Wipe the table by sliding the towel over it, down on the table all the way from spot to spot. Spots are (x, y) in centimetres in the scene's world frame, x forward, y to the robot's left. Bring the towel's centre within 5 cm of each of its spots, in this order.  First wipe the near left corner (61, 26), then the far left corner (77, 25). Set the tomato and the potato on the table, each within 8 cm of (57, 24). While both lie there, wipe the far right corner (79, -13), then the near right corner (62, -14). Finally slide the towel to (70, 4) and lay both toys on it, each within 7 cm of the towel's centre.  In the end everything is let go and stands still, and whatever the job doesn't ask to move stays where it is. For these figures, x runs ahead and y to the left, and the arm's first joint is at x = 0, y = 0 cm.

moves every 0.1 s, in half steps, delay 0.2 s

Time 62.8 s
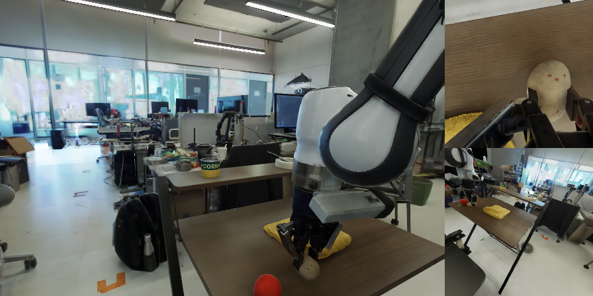C510 R544574356499600501404499471031e601428296

R548454642494486498490
R542484653494484500490
R528520639494484500490
R516546625493486501490
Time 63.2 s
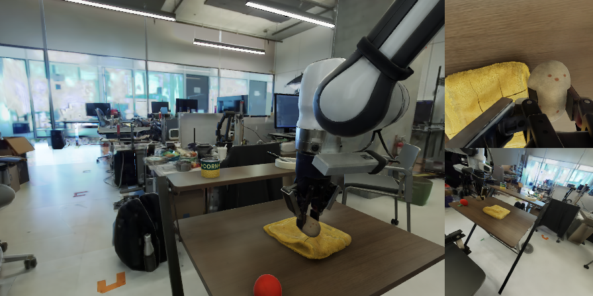C510 R553563377500600502406501467031e606428300

R502570591493486501490
R495582567493488501490
R489578539493490501490
R487568523493492501490
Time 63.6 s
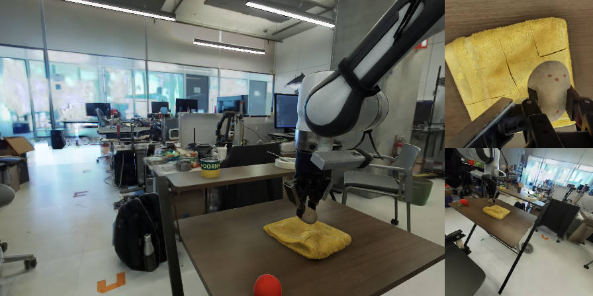C510 R556572390501600502407501464031e607437306

R488546514495492502490
R491528511495492502490
R494512510497492503490
R497508507495494502490
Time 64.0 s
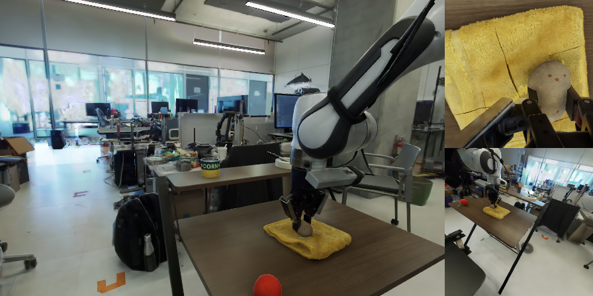C510 R555579391501600501407501463031e606444309

R500506504495494502533
R501506503495494502533
R501506503495494502533
R501504503495494502524
